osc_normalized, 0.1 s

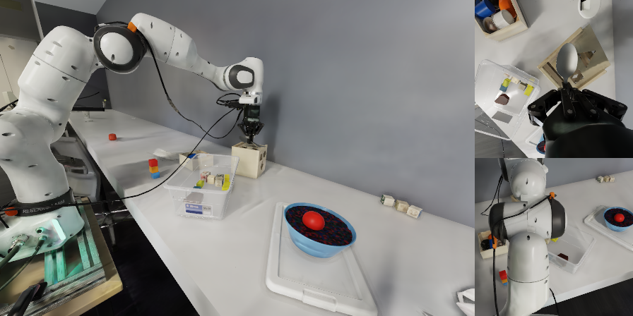R 701 -197 176, 2 -1 -100, 95 -33 2, 9. Camera 63 -749 370, 67 67 -32, 71 -70 5

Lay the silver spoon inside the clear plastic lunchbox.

[-0.046, -0.015, 0.004, -0.002, -0.005, -0.009, 1.00]
